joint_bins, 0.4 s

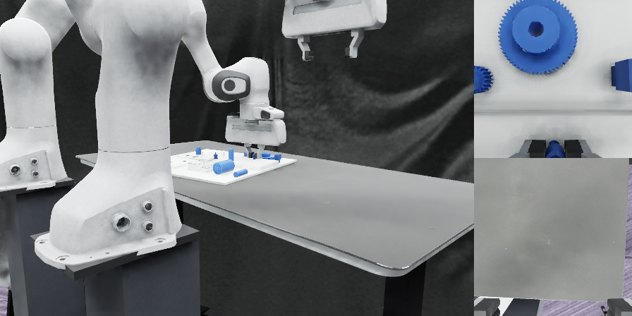R joints -9 -32 -12 -155 -8 123 29, 335 -386 300, 0 0 -100, 1 -100 0, 78. L joints -16 37 -8 -114 9 151 5, 548 2 34, 0 -1 -100, 17 -99 1, 13. Camera -312 -802 235, 69 70 -18, 72 -70 0

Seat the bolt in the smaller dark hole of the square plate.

128 128 128 128 128 128 128 254 130 119 126 125 126 122 128 0
